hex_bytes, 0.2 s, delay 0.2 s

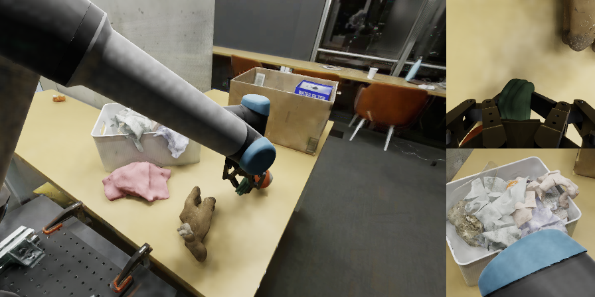R 96 491 532, -2 100 -5, -94 0 34, 27. Camera 549, 4 54 84, 100 -7 0

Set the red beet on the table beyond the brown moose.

7FF8068268027F97FD4E7
